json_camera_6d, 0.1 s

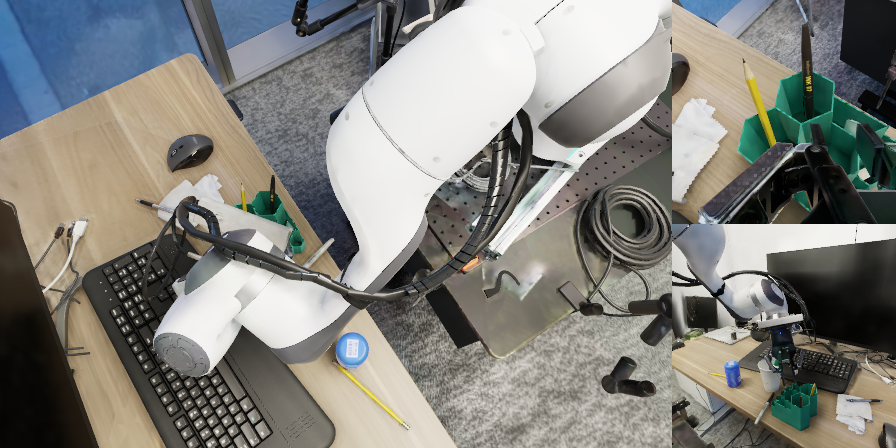R -126 7 802, 14 -41 90, 94 34 1, 30. Camera 863, 0 -36 -93
{"arm": {"position": [-0.126, 0.007, 0.802], "rotation": [0.309, -0.847, -0.434, 0.941, 0.338, 0.011], "gripper": 0.030}}

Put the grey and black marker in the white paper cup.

{"arm": {"position": [-0.064, 0.005, 0.809], "rotation": [0.478, -0.869, -0.127, 0.865, 0.491, -0.099], "gripper": 0.030}}
